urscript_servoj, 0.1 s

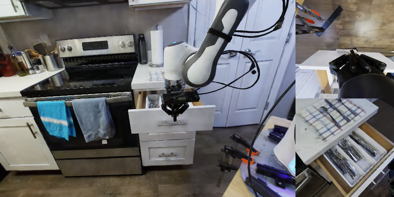R joints 6 8 13 -147 -12 156 72, 426 146 -81, 3 -5 -100, 67 75 -2, 1. Camera 63 605 318, 69 -57 -44, -66 -75 -7
servoj([0.1096, 0.1468, 0.2233, -2.5662, -0.2132, 2.7218, 1.2629])
rq_move(253)

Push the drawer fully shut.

servoj([0.1306, 0.2551, 0.1855, -2.5426, -0.2880, 2.8178, 1.3312])
rq_move(255)
